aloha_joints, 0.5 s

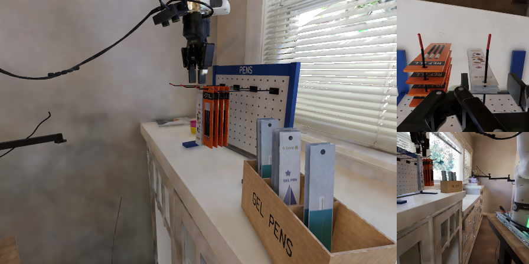R joints -17 5 19 -92 -3 98 15, 594 5 248, 0 -1 -100, 21 98 -1, 50. Camera 163 -463 272, 66 70 -27, 73 -68 0
[-0.289, 0.095, 0.327, -1.600, -0.052, 1.703, 0.268, 0.57]

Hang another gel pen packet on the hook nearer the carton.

[-0.323, 0.016, 0.239, -1.631, -0.054, 1.662, 0.512, 0.79]
